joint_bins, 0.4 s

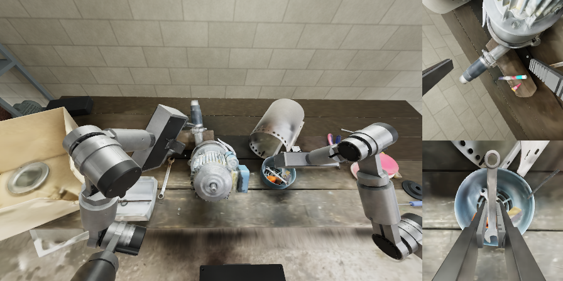R joints 152 -107 -109 -69 1 112 25, 500 -97 128, 37 1 -93, 0 -100 -1, 10. L joints -131 -80 111 -125 -31 113 86, 522 282 276, 58 -33 -74, -55 52 -66, 92. Camera 204 208 701, 59 -2 -81, -1 -100 2

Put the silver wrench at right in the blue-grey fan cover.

121 130 126 129 128 120 128 0 128 128 128 128 128 128 128 254
